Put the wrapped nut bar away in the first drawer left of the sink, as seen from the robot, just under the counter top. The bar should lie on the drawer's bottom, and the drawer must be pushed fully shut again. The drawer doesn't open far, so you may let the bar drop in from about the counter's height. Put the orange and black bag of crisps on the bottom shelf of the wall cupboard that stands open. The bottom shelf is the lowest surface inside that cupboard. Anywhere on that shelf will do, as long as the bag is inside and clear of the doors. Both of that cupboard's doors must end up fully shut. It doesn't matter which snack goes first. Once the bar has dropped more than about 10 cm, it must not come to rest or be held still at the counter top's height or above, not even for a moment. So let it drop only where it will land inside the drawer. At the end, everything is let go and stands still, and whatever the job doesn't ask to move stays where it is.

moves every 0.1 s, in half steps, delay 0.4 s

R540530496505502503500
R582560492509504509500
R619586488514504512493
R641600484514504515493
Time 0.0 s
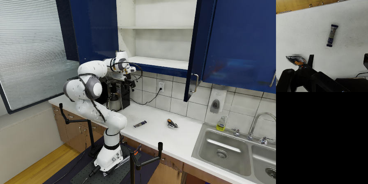C523 R479624550517598510426506567088e424571432

R646604483515504513490
R645604485515504513500
R642602486516504512492
R641600487515502513500
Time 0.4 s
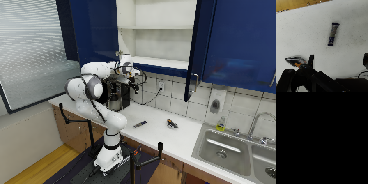C523 R489631549512598514427500569084e426570433

R640600486517504514493
R640602486518504515500
R638604475520506517493
R635606465520506517500
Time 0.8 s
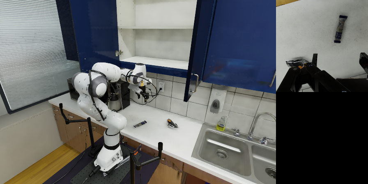C523 R510647546506598521430489570074e432565439

R627606452522506521492
R620604445524506522500
R610604431525508523494
R603604416528508522500
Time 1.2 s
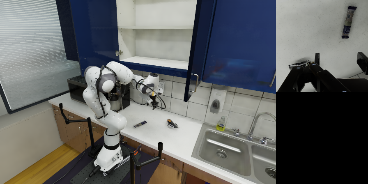C523 R528662542498595530434476571067e444561449

R586602402529508525495
R575598391529508525500
R566596382529508525495
R558598372530508526500
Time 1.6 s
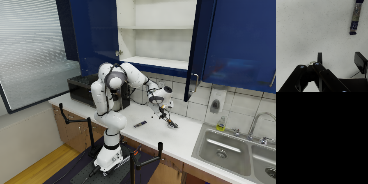C523 R542679531487589544443457570060e458559460

R556600366529508528500
R552604360531508529500
R551606362531508529500
R547608367532506530500
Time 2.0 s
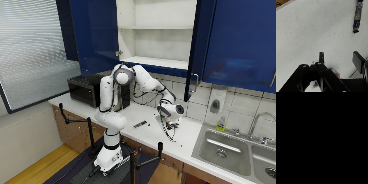C523 R549692515478577560455437564054e474563475

R545610370534506531493
R545608370536506533493
R542616378539508532493
R541624387541508532500
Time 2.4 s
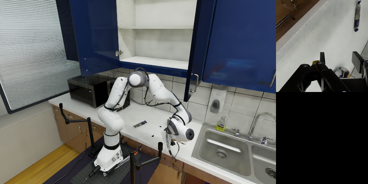C523 R554705494472563573470422555053e498578484

R530642423540508530500
R521658456538506529500
R513666492535506527500
R510666514532504527500
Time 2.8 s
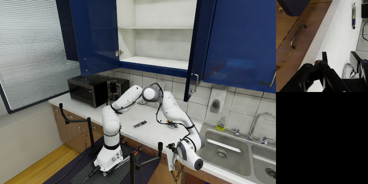C523 R557720474468545583488411543046e520602473

R504640542525502523500
R502614560520502517500
R499580578512500511500
R499554588505500506500
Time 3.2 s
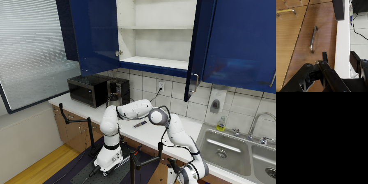C523 R557743467468525591502404527045e529630456

R508528562
R515512535
R517500510
R518496498
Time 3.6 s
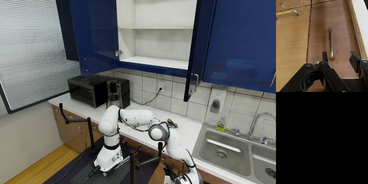C523 R553761475468514594510402518045e528651452

R516494494
R512494494
R508494496
R504496498
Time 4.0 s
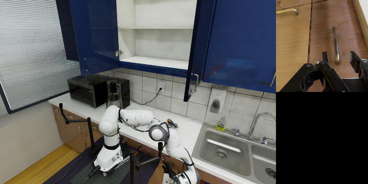C523 R552765484466512593510402517045e529653455

hold
hold
R498500503
R498500503
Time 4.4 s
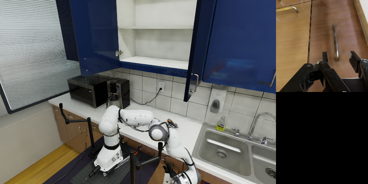C523 R554764483468514594511402518045e529653455

R498500503
hold
hold
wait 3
R490502525
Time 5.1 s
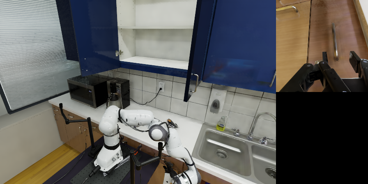C523 R554764483468513594511402518045e529652455

R481504548
R474506572
R468504583
R470502577
R475500563
R483496537
R490494517499500494500
R496494502500502493500
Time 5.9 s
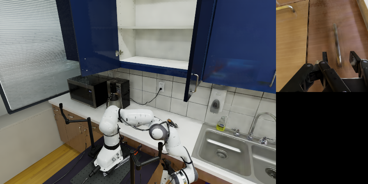C523 R552766492468512594513402517045e529652458

R497496498500502493500
R497496498500502493500
R497496498500500493500
R498496496499500494500
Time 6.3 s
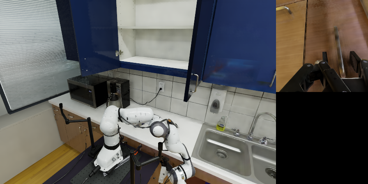C523 R549766499467512594514403518045e530650462

R500498497
hold
hold
R497502500
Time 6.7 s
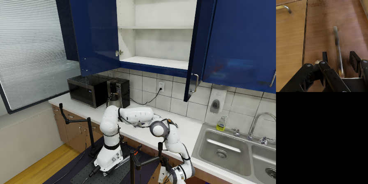C523 R549766499468512594513402517045e530649462

R496504502
R499502502
R499502502
hold
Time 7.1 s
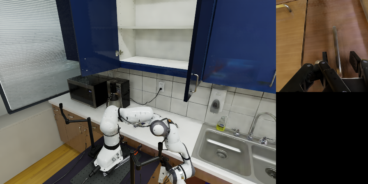C523 R549765498468513594511402517045e530648462

hold
hold
R501502498500500500460
R501502498500500500460
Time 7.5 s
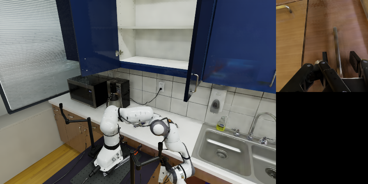C523 R549765499467513594511402518045e530648463

R501502498502500501460
R500500500502500501469
R500500500502500501479
R500500500502500501489
R500500500503500500492
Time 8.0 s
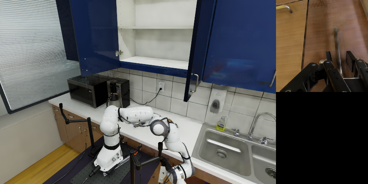C523 R549765498467514594511402518032e530648463

R500500500503500500492
R500500500503500500492
hold
hold
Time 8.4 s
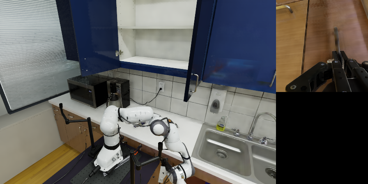C523 R549766498468514594511402518009e530648463

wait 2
R492500484
R482500470
R462500436
R442500405
R424500378
R414500361
R420500367
R428500383
R448500414
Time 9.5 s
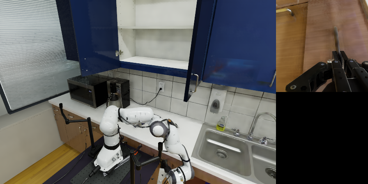C523 R547765495468512594511402516009e530649460

R463500437494498501492e493490465
R476500458494496501492e496488475
R483500468494496501492
R485500472494496501492
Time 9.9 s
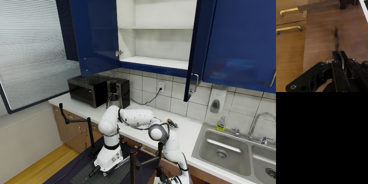C523 R535765476469511594511402515009e528650451

R485500472494496501492
R484500471494496501492
R481500467494496501492
R483500468494496501492
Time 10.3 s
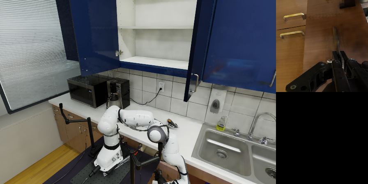C523 R532765471469511595511402515009e527650447

R483500468494496501492
R483500468494496501492
R483500468494496501492
R483500468494496501492
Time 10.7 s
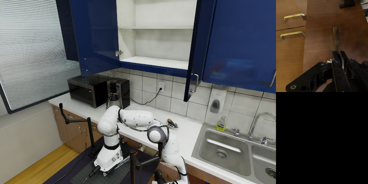C523 R531765470469511595511402515009e527650446

R483500468494496501492
R483500468494496501492
R483500468494496501492
R483500468494496501535
R483500468494496501535
R483500468494496501535
R489500478496498499524
R496500488496498499515
R501500498496496499506
R504498505
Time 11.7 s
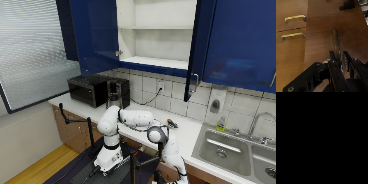C523 R530765468469511594512402515024e527650446

R503496507
R501496508
R500498507
R498498506
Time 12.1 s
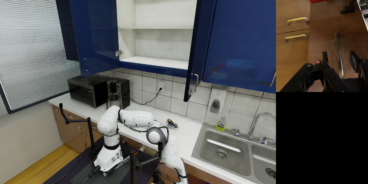C523 R528766465469512594512402516044e526650444

R496498502
R497498500
R536486467
R578474435
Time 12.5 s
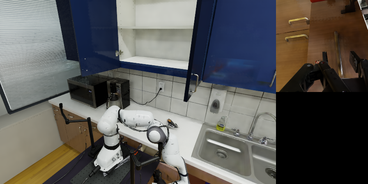C523 R529766466467513593510402517045e527649445

R608442417496500499500
R621414409494498498500
R599378433488494496500e497416480
R575354463482490495500e504368512
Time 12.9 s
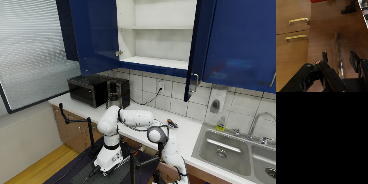C523 R529766466467513593511402518045e527649445

R556334493477488494506
R543324516473488493506
R526334550467486491508
R512344580464486492500
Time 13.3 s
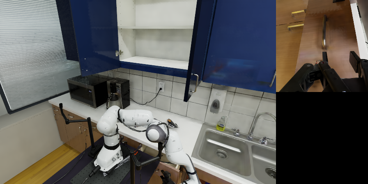C523 R545755453466520592507403524045e526642442

R496376620464486492505
R482402647465488490500
R469434662468490490505e413346613
R460452668470490491500e408366596
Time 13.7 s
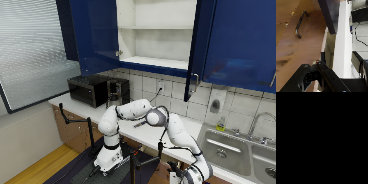C523 R554731453460534585499407537053e525619450

R459462665471492492505
R463462663474494492500
R467462661474494492500
R473460660473494490500
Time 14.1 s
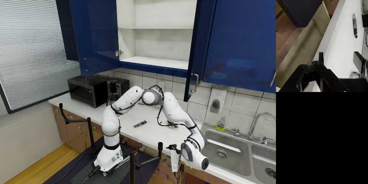C523 R554717474456550574490415551058e517596468

R477462660474496489505
R479462661474496489505
R473466660472494488506
R470472657469494488500
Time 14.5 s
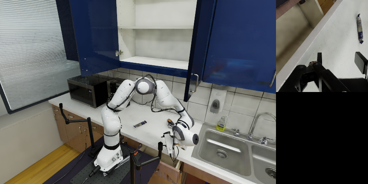C523 R549714499453562563482423562062e505582481

R458480654465490487500
R450488651463488486500
R439496645459488486500
R432504641457486484500
